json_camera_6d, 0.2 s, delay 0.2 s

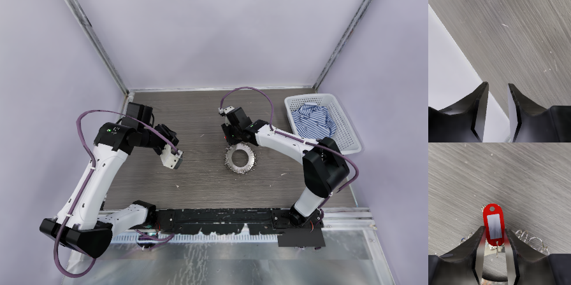R 75 -16 885, -31 -6 95, 86 -43 26, 22. L -154 -20 708, 56 10 82, -53 80 26, 24. Camera 856, -3 -49 -87
{"right": {"position": [0.075, -0.016, 0.885], "rotation": [-0.396, -0.900, -0.181, 0.865, -0.432, 0.255], "gripper": 0.022}, "left": {"position": [-0.154, -0.020, 0.708], "rotation": [0.634, 0.584, -0.506, -0.534, 0.805, 0.260], "gripper": 0.024}}

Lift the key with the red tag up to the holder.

{"right": {"position": [0.039, -0.044, 0.807], "rotation": [-0.414, -0.785, -0.461, 0.688, -0.601, 0.406], "gripper": 0.000}, "left": {"position": [-0.137, -0.026, 0.687], "rotation": [0.610, 0.651, -0.452, -0.575, 0.756, 0.312], "gripper": 0.024}}
